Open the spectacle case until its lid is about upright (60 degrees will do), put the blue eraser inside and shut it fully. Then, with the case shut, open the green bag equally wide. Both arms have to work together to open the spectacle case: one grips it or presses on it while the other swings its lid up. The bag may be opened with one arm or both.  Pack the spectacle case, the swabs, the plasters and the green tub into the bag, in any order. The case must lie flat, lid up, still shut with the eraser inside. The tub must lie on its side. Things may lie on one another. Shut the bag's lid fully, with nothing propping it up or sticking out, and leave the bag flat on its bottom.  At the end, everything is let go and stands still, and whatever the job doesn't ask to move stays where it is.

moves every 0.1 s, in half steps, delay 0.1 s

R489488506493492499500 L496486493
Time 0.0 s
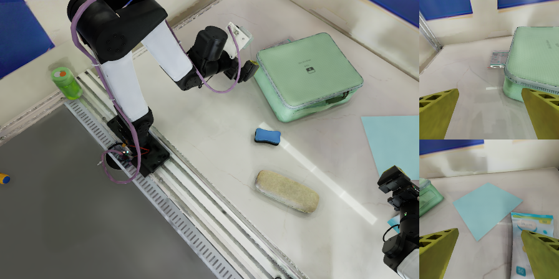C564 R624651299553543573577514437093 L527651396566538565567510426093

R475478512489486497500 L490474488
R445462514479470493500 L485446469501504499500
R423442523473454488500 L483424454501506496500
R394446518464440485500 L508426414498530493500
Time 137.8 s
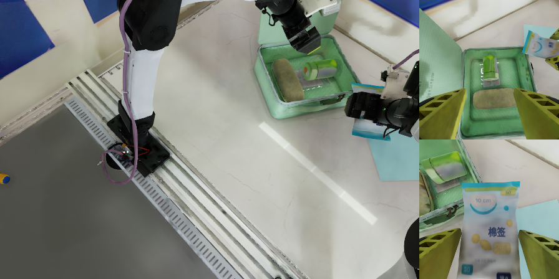C564 R601648353512581557598497483085 L560626387566575508517495402068

R355454644518452504500 L317434475472514498493
R346454635518452504500 L320434492471508489493
R342452614517452505500 L342450527467500482493
R341450597517454505500 L363466552463496475493
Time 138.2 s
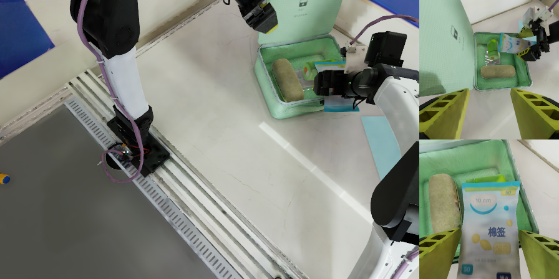C564 R582650372500581559600498504085 L532617395569573504521486403058

R363446571516462507500 L406484576458498466493
R383444554516468507500 L444494596457502459493
R419444539516476507500 L507496597461514449493
R447444530517484508500 L546490585467524441493
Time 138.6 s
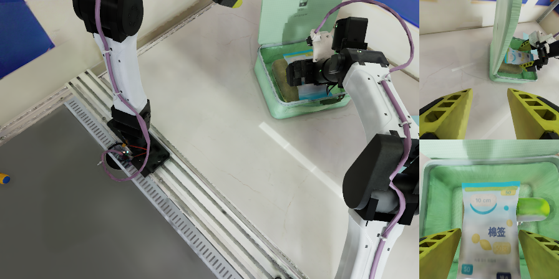C564 R566650379491581558598498518085 L518621418578562498525467409047

R462446525517488508500 L593470550479536438493
R467446526519490507500 L621456521489544439493
R467444526519490507500 L616446489494542448493
R468444528519490507500 L602444468495538456493
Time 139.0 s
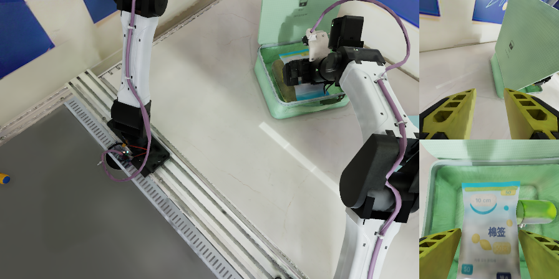C564 R566650378490581557598499519085 L534624430589542483501461408037

R471446528519490507500 L557450463491524469493
R475454523516492504500 L523456475490514479493
R481472515511494503500 L502464480488508486493
R490482510507498501500 L498470484490506490493
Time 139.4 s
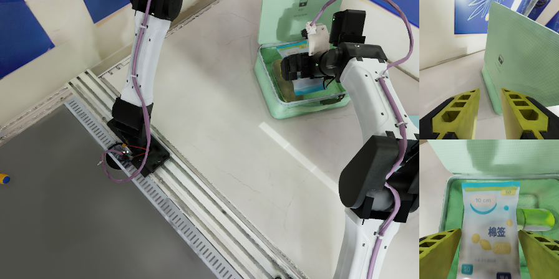C564 R562645381485578561597501523085 L542622427591533474488461409026

R499484507506500500500 L498474484488504492493
R504488504 L497476486490504493493
R507488504 L497480486489504495493
R506490503 L497484489491502497493
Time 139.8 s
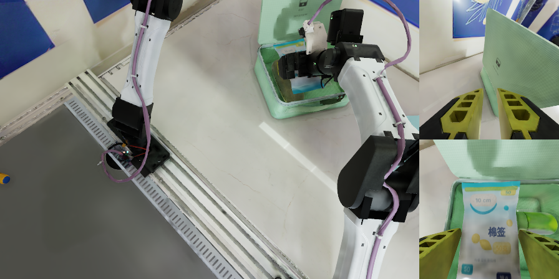C564 R561645381484577562597501523085 L542619427591530473486461409016

R504492501 L496494493493500499494
R506492500 L494504494493500502495
R506494500 L496504496496500502495
R506494500 L496506499497500503495
